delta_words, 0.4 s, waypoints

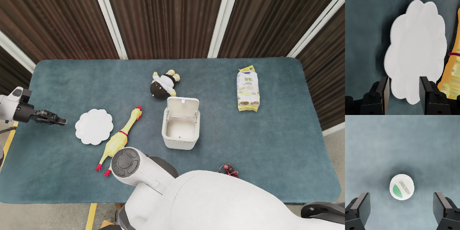R -113 780 72, 0 100 -1, -9 -1 -100, 60. L -480 768 293, 75 66 -4, 66 -75 -4, 30. Camera 845, -1 92 39, 100 1 0

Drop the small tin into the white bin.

R close 1 L down 2 away 5 tipnear 1 ccw 1 tipright 1 open 1
